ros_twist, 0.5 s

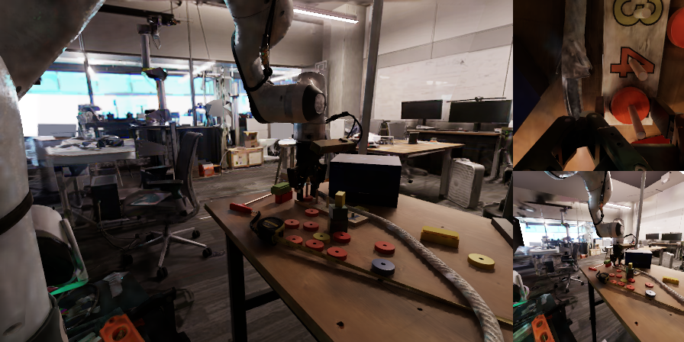R 664 171 24, 0 0 -100, -99 14 0, 46. Camera 65 -296 269, 64 74 -22, 76 -65 -2

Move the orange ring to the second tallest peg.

twist: {linear: {x: -0.001, y: 0.000, z: 0.006}, angular: {x: 0.00, y: -0.01, z: 0.00}}
gripper: {position: 0.000}
